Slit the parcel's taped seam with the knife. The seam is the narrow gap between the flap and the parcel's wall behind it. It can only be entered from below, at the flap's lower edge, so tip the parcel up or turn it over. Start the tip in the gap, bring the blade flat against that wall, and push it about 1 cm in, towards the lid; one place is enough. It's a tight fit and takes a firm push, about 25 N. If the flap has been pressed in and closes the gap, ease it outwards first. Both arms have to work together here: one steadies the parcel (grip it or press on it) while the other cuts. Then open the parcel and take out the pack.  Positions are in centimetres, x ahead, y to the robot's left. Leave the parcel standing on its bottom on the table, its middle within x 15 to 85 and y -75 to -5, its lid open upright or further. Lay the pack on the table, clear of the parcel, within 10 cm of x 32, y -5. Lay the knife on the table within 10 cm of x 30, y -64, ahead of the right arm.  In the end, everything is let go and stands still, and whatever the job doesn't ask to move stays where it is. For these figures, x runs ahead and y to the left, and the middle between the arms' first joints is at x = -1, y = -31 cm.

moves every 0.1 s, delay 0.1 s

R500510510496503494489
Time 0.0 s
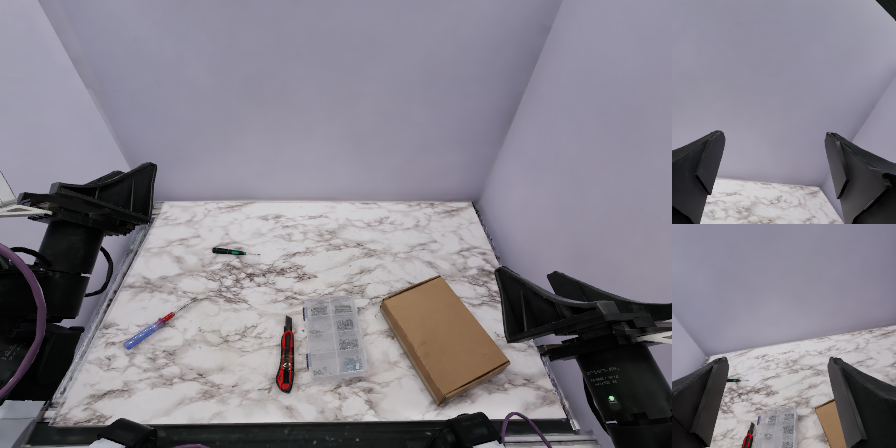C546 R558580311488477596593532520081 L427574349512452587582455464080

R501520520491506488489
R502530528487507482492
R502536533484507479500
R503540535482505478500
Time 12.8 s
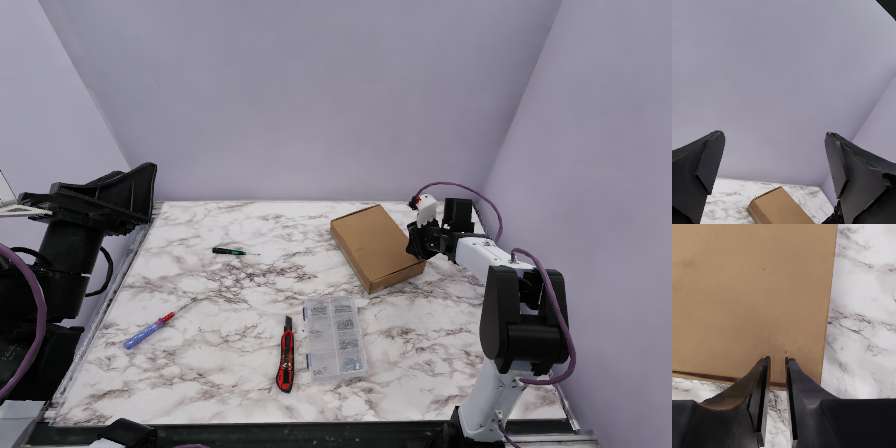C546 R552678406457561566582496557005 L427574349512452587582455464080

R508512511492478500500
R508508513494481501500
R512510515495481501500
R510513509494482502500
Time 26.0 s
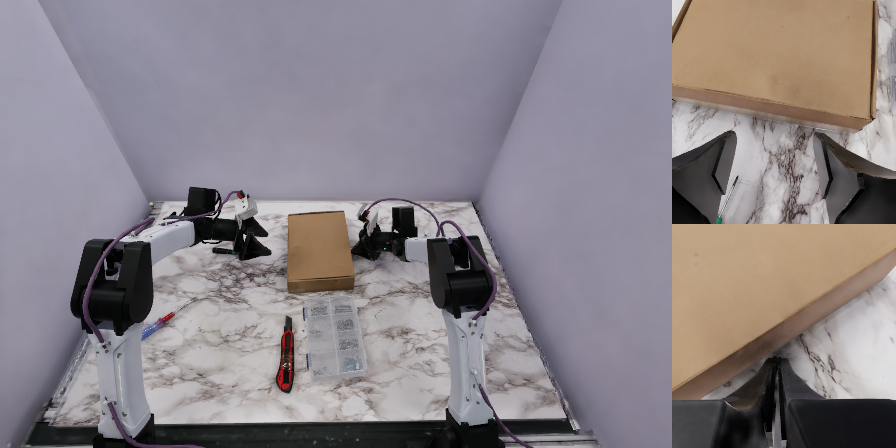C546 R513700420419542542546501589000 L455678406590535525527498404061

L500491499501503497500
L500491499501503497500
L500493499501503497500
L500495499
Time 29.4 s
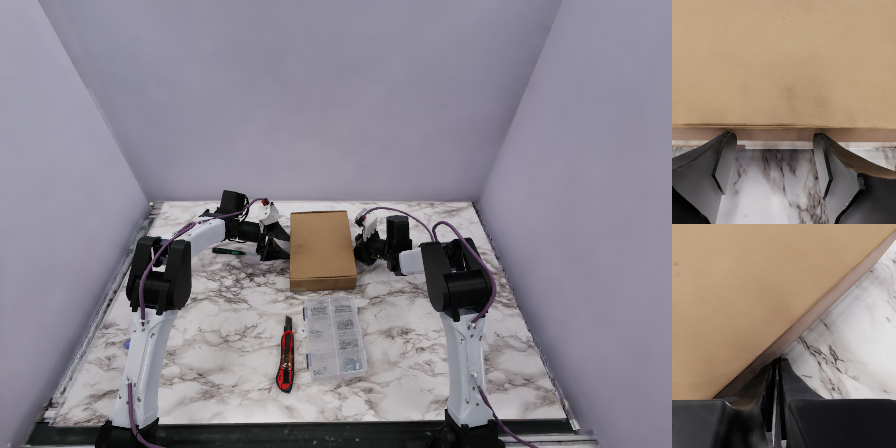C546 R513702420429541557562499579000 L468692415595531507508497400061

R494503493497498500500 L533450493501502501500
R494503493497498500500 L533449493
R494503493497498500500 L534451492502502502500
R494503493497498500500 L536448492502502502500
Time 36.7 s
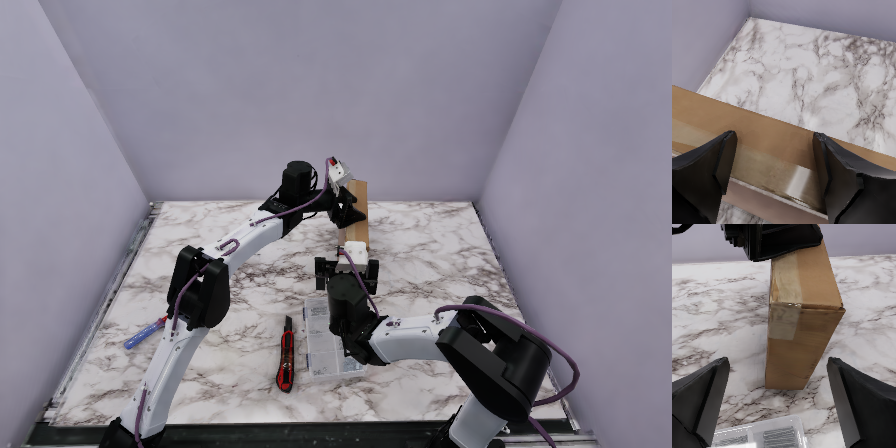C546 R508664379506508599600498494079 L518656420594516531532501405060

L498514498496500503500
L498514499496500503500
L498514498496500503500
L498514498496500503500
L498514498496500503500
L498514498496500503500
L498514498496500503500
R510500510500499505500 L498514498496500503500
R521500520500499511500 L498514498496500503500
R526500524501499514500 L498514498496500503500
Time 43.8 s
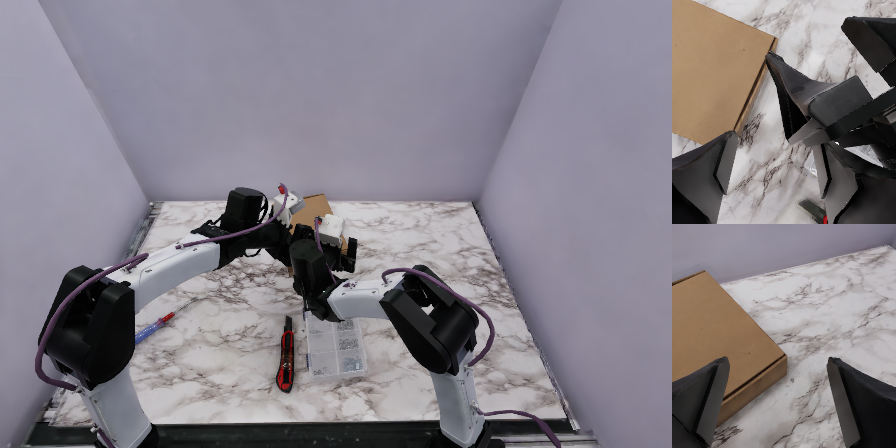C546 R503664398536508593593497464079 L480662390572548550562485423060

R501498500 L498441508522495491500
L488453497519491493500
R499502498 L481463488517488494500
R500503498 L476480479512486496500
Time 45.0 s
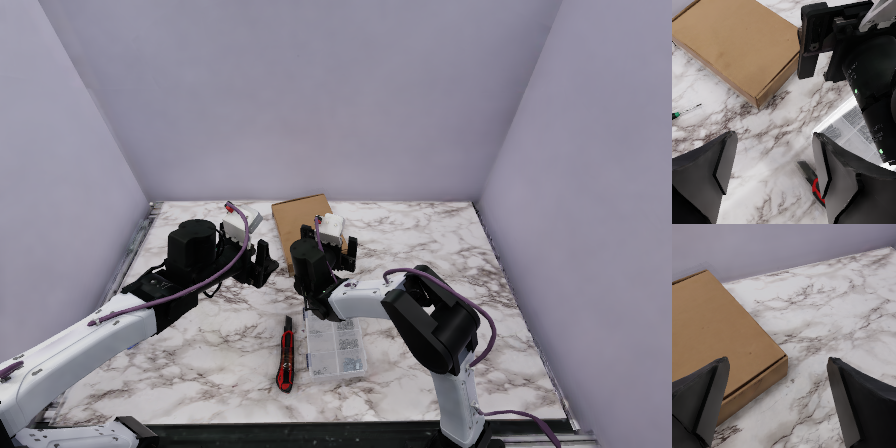C546 R503664398535508593594496465079 L461649369552536578584496446060

L482524488501489501500
R500498500 L486522491501491500500
R500498500 L488521493500492500500
R500498500 L488524492500493500500
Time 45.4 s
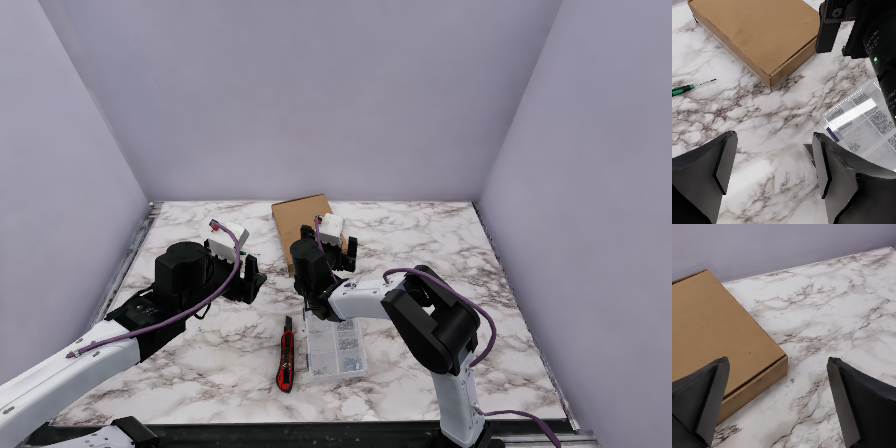C546 R503664398535508593594496465079 L454653363542536583590497456060

L490521493501494500500
L492520495500495501500
L494519497500496501500
L496518497500496501500
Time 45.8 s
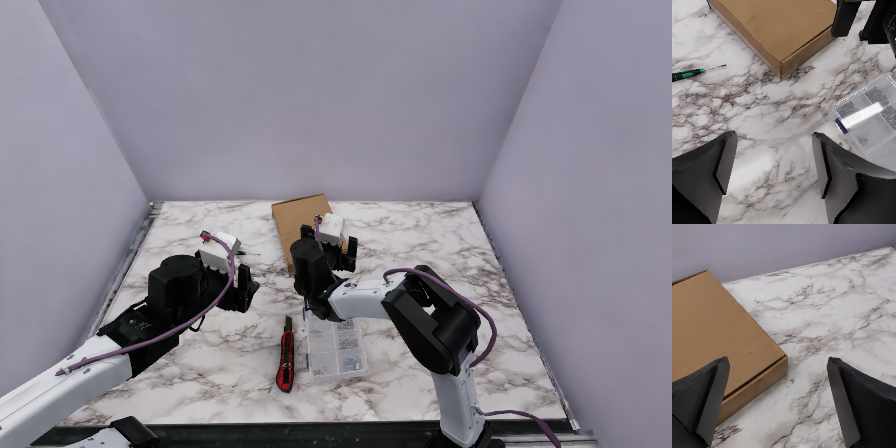C546 R503664398535508593594496465079 L451654360537535586592497461060

L496520496500497501500
L496521495500497501500
L496520497
L498517499
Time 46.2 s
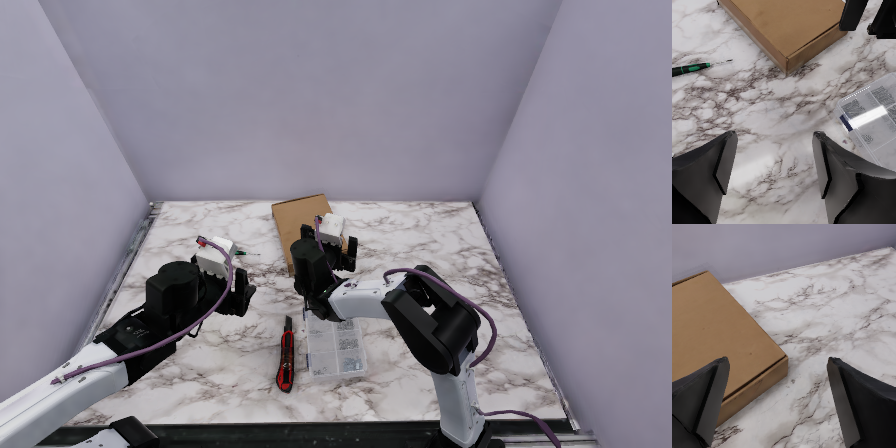C546 R503664398535508593594497465079 L449656358534535587593498464060

L501515501
L502515502
L502515501
L503515501
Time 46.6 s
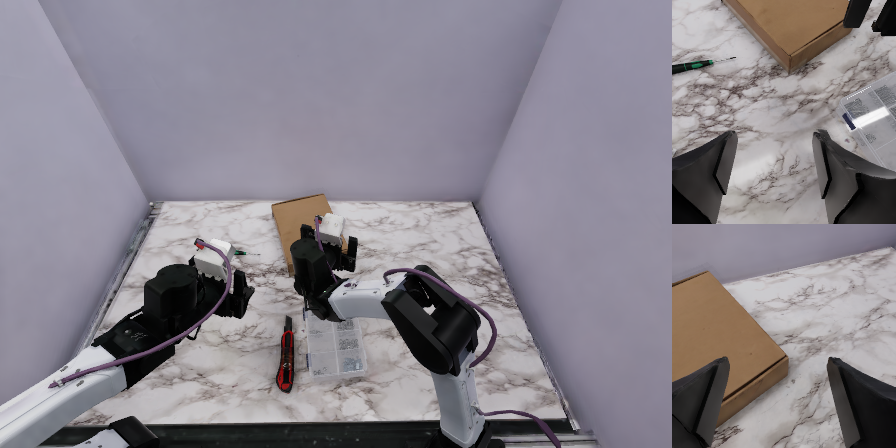C546 R503664398535508593594497465079 L448657358533535587594498465060

L503512502
L504505503
L503500504
L502499503
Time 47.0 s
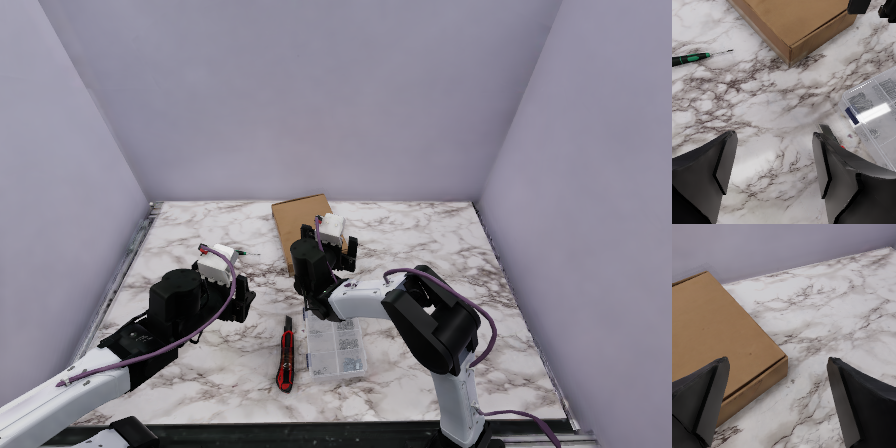C546 R503664398535508593594497465079 L449660358533536587594499465060

hold
hold
hold
L499502499
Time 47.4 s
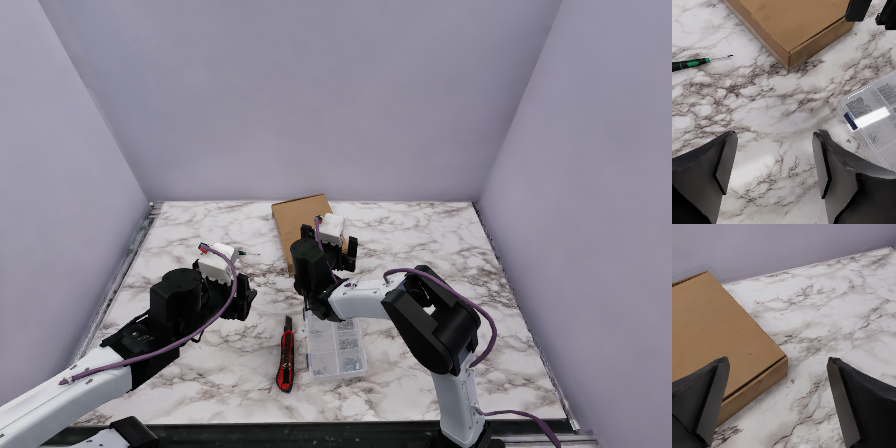C546 R503664398535508593594497465079 L449660359534535588594498465060

L499502499
L499502499
L499502499
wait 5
R501501515498493499460
R502502529495487498460
R504504540493480497460
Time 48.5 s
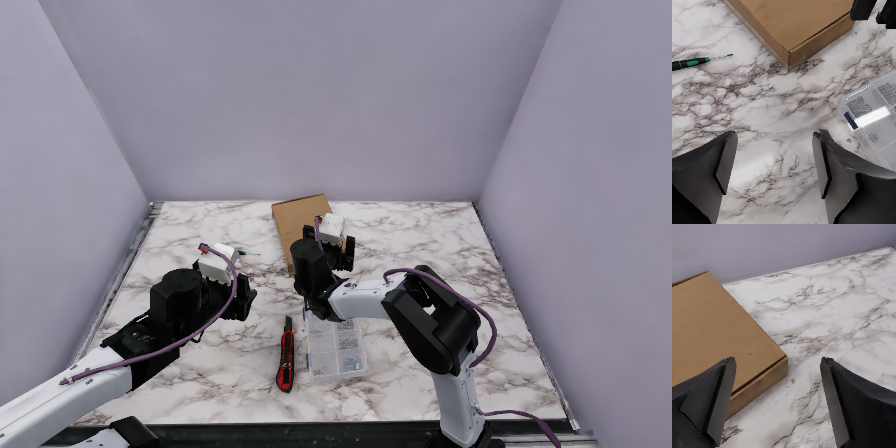C546 R502664399532509594595497469041 L449660359534535587594498465060

R506504547491477496460
R505504545490474496463
R499503540490471496481
R497505534490469497500
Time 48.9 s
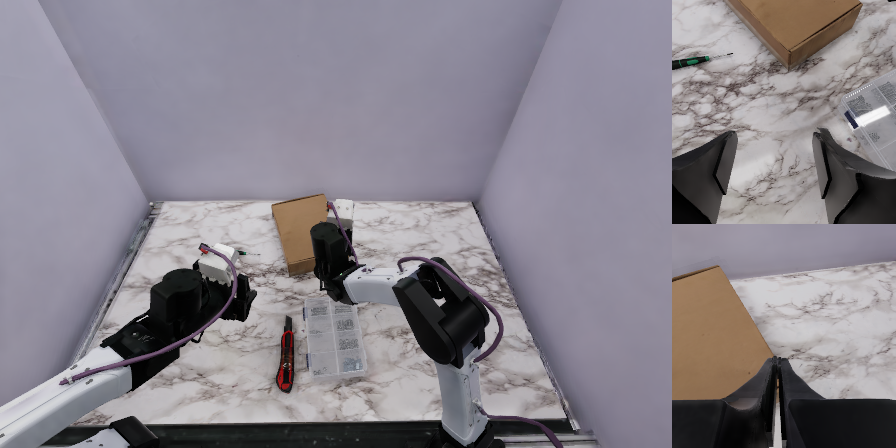C546 R506666410518515597598493483000 L449660359534535587594498465060

R497505530490468497500
R498503528491469498500 L508496512498505503500
R498502526491469499500 L515492525496511507500
R494500518494476499500 L516491524496511506500
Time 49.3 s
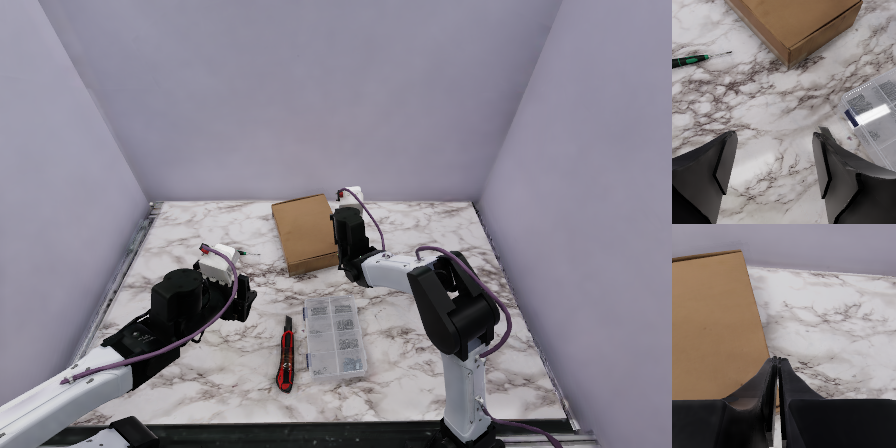C546 R509669420492526596599492511000 L450662360534540585593499463060

R493504516494476499500 L518484531498515506500
R494509515493476498500 L520483532499519506500
R495510513493479498500 L518486530499517505500
R497514516493479497500 L519489534499519505500
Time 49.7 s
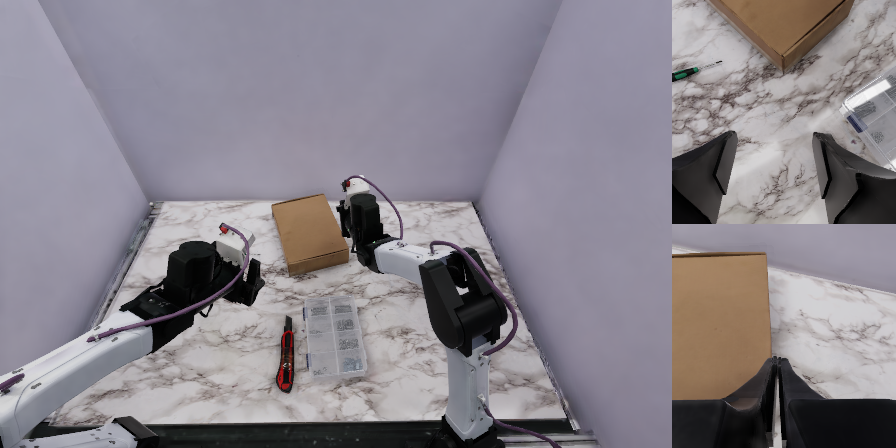C546 R508666424474530592595493530000 L454660371541546579588503453060

R500522517491478496500 L518492534499521504500
R499524515492480496500 L516491532499519503500
R499525515492479497500 L514494536500520502500
R499525514492478497500 L514497536500522501500
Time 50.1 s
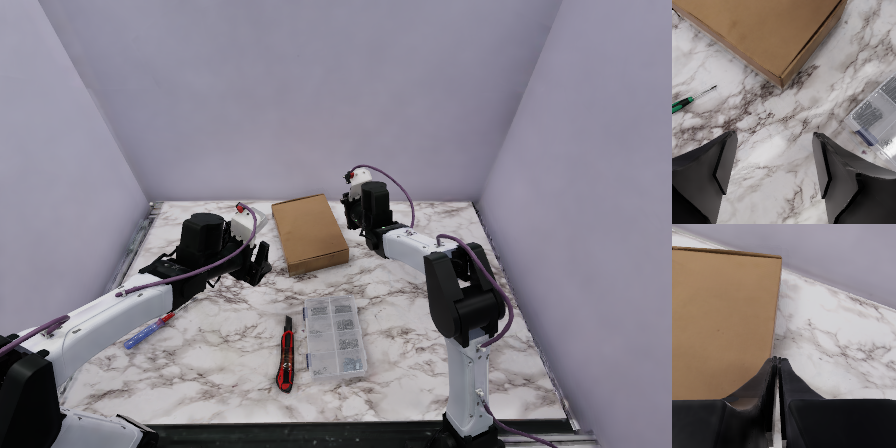C546 R509668429461535585590493544000 L457661380550551570580503441060

R497522514493479497500 L512496535500521501500
R499523515493479497500 L509500538501521500500
R499525513493478497500 L507502536501522498500
R498525513493478498500 L506502536502522497500
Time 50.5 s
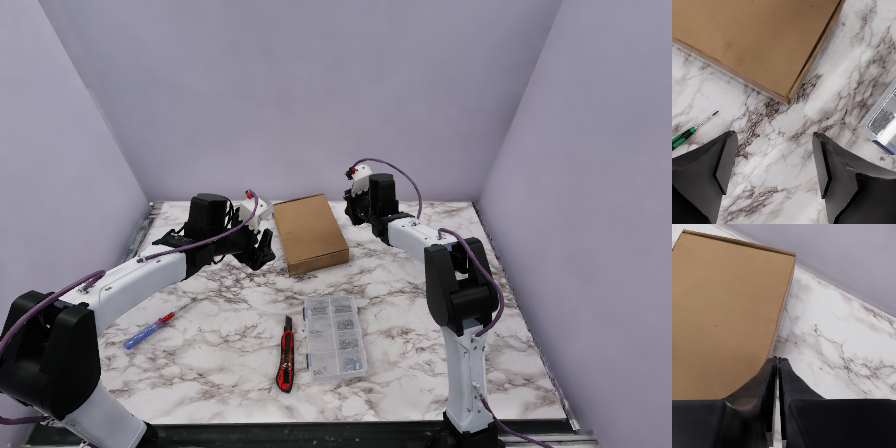C546 R508669434448539576581494558000 L458664392560553560570502429060

R499528512493478498500 L502506537502522496500
R499531511493478498500 L500509535502522495500
R498531510493478498500 L500508533503522494500
R499532507494478499500 L495510533504522492500
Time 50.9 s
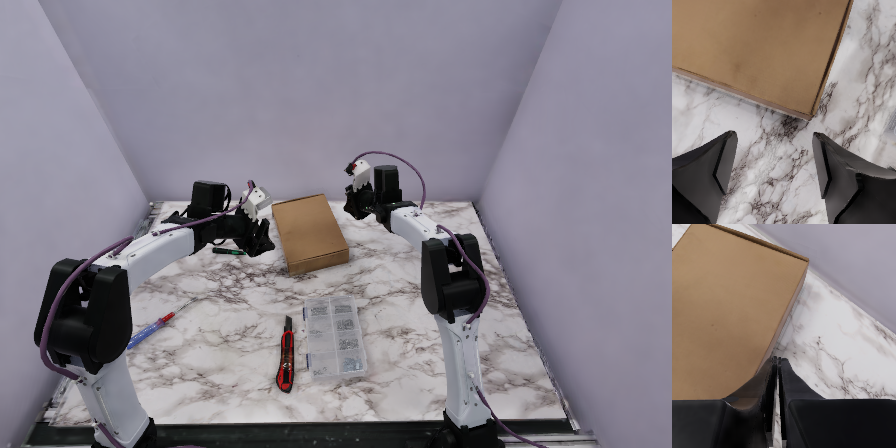C546 R508672439439542567572494569000 L456668403568552551560500420060

R501533504494478500500 L493512530504521491500
R503532501494479501500 L492511526504520490500
R503528499495483501500 L495506517503516491500
R504526496495484502500 L497503511504515491500
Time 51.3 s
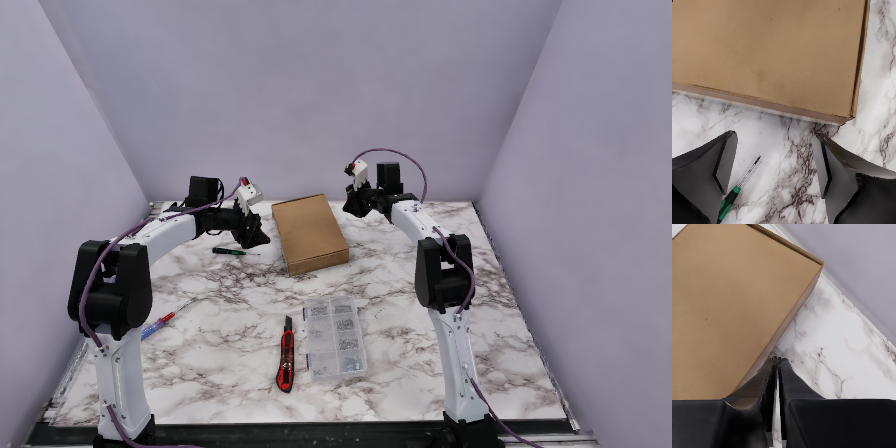C546 R507677443429544556560495580000 L451675414578547542549498413060

R503523493495486502500 L498500508504514492500
R503520495496487503500 L497499509505512492500
R505521495496488503500 L494501509504510492500
R505521496496489503500 L494502505503509493500
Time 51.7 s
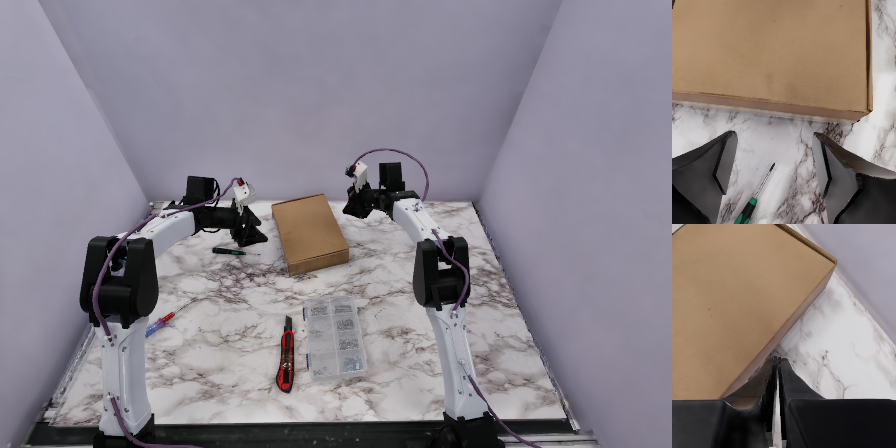C546 R507679442424544547551497586000 L449678418584541536540497409060

R506521496496491503500 L496500506503508493500
R505520496496492503500 L498497506503508494500
R505519495496492503500 L498497505503508494500
R505518497497492504500 L498498505503507494500
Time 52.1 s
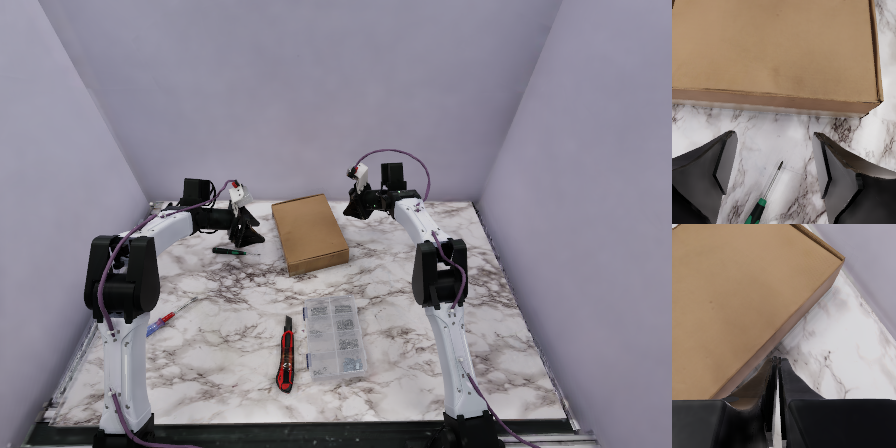C546 R507680442421544543547498588000 L448680420587538533537498407060

R505518496497492503500 L497499503502507495500
R506518496497494503500 L498499501501506495500
R506517496496495503500 L499496501501505496500
R505516496497495503500 L501495499501504496500
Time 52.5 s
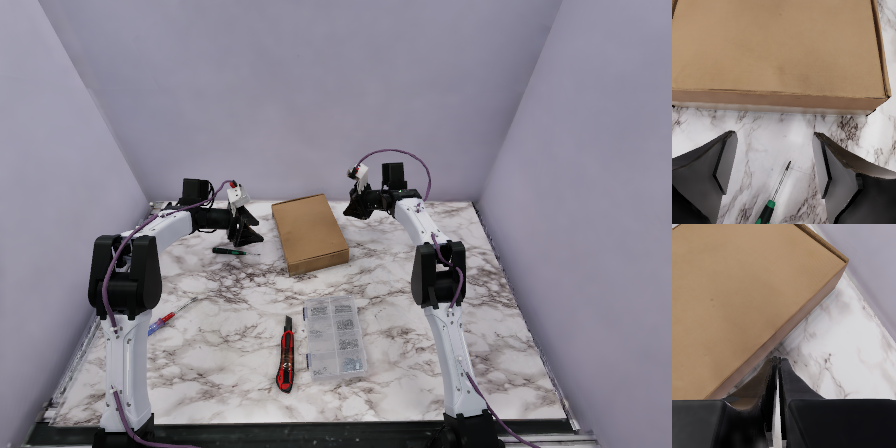C546 R507681442420543541544498590000 L446681421588536532535498406060

R505516496497496503500 L501494499501504497500
R505515497497496503500 L501494499501504497500
R505514497497497502500 L501494499501504497500
R503512498497498501500 L500495500501503497500
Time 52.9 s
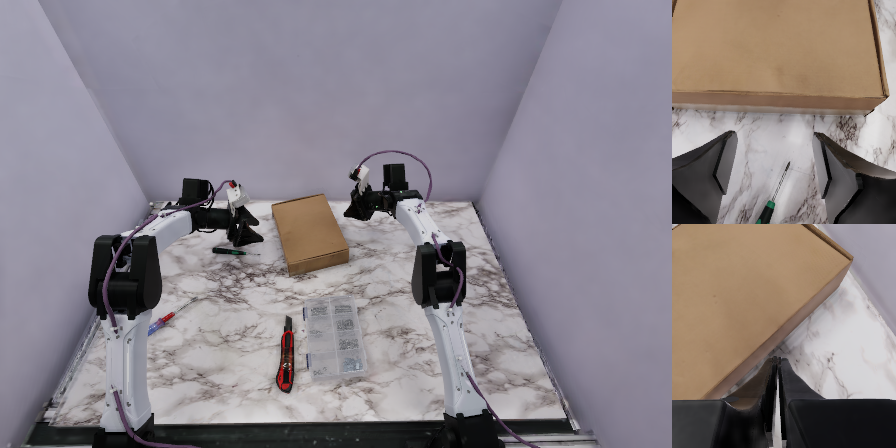C546 R508683442418542539543499591000 L447680421589535531533498406060

R500505498 L500499499500502498500
R497496499
R497492500
R498494500
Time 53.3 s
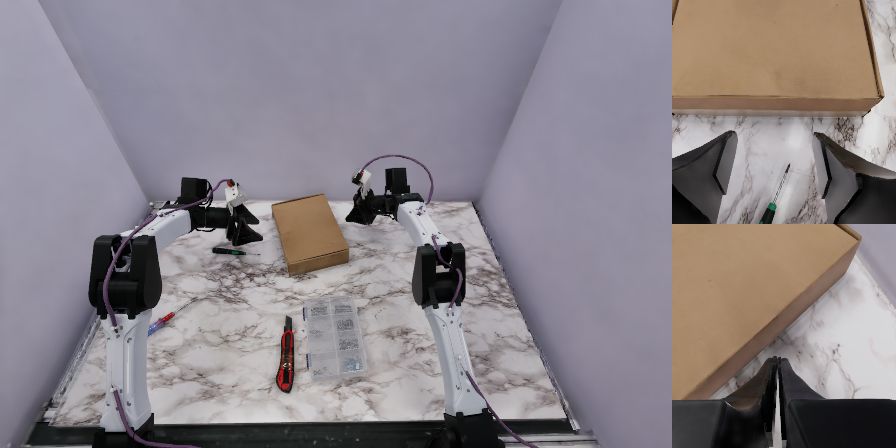C546 R509686442417543536541502591000 L447680421590533529531498405060

R499497500
R500497500
R501497500
R501497500
R501497500
R500497500
R501498500
R501498500
R501498500
R501498500
R500497500
R500496501
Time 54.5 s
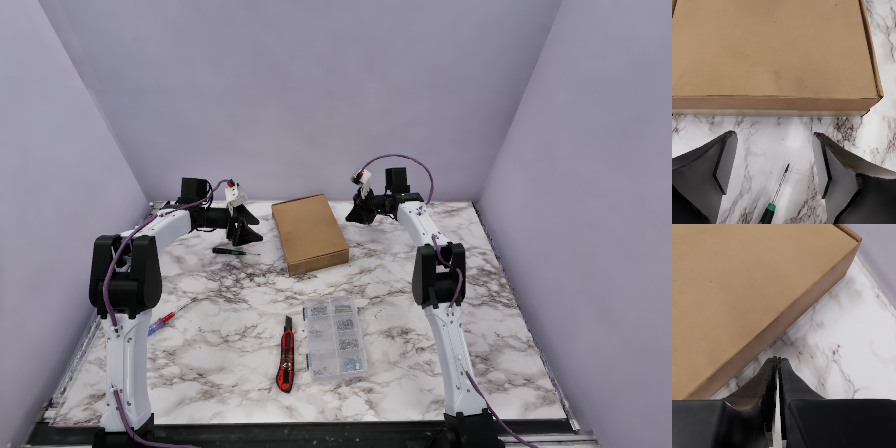C546 R509686441417543536541503591000 L447680421590533529531498405060

R500496501
R501496501
R501496501
R495510502 L501512501
R489524503 L503524501
R491525503 L503524501
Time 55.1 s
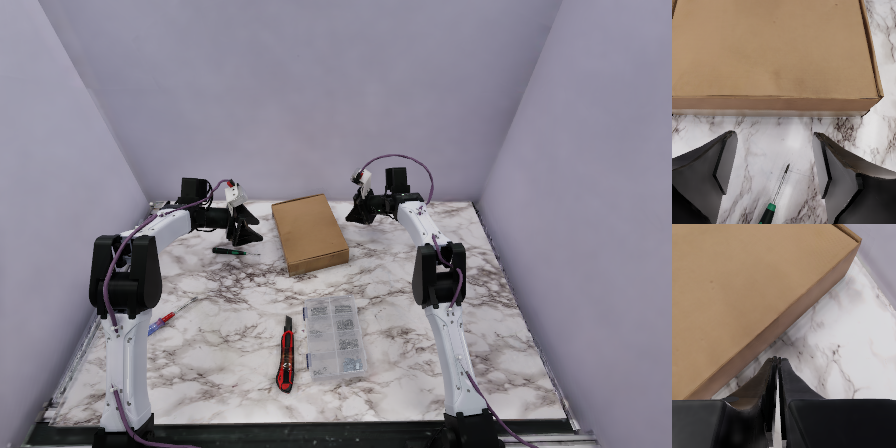C546 R509687441417543536541502591000 L447680421590532529531498405060

R486533503501499500500 L503536499
R480538504 L503543498
R481536503 L503536498
R483541500 L504530498
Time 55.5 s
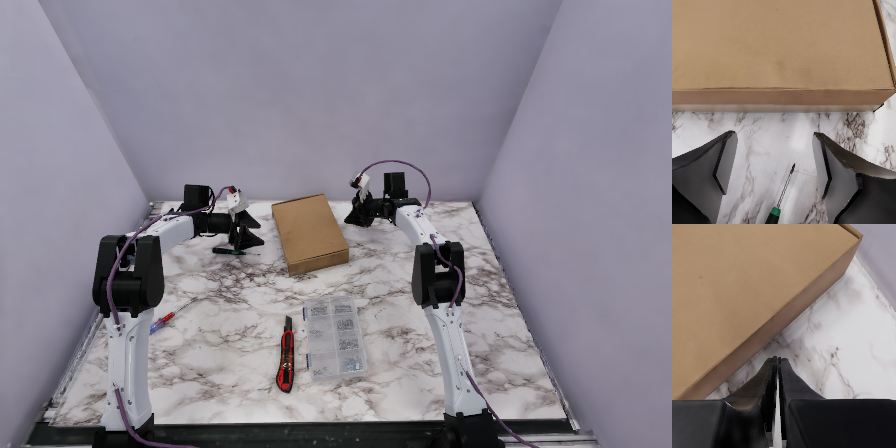C546 R508689443417541538541498591000 L447687422590532529531500405060

R487545497495500500500 L504522499
R490547496494501500500 L505519499
R491548496493501500500 L505522498
R485542494494501500500 L504522497497499500500
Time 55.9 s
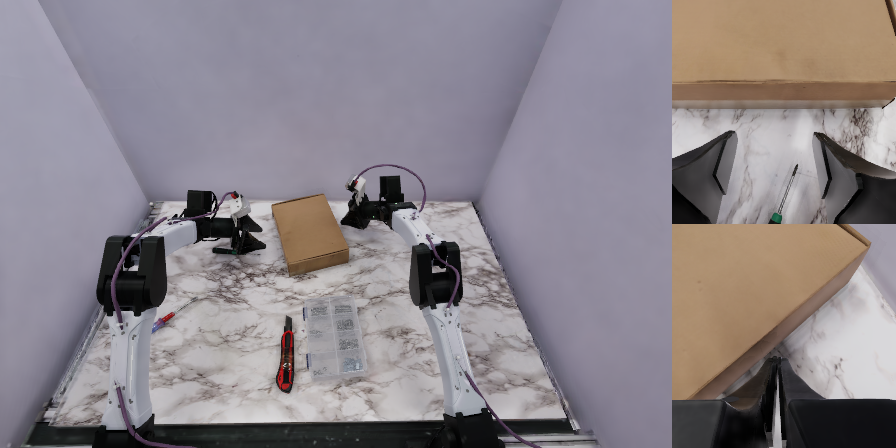C546 R506693443417540538540497591000 L447690422590531530531501405060

R479536493495500500500 L502520496496499501500
R474535491495500499500 L501516496496499501500
R471528491495500500500 L501513496497499501500
R472523492496500500500 L506512497497499501500
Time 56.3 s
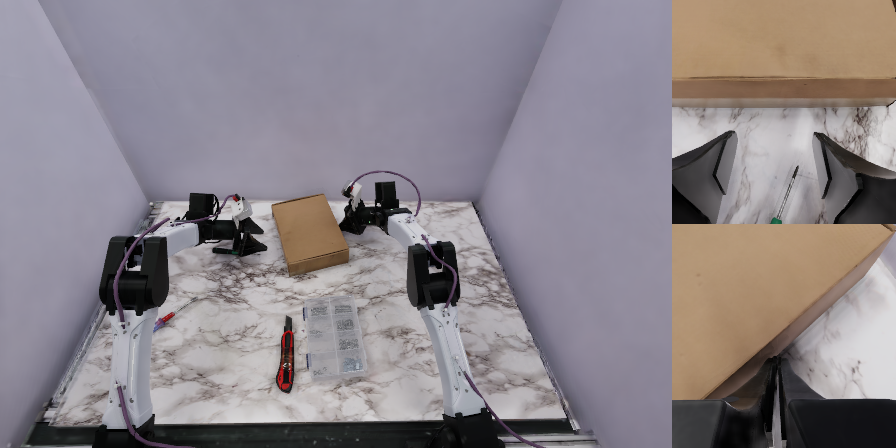C546 R501697441417541537540498592000 L448692422590531529531500405060

R474522492496501500500 L512512499497499501500
R480520493496501500500 L517511500497499500500
R484518493496501500500 L519510502497499500500
R487514495497500500500 L521505502499500500500
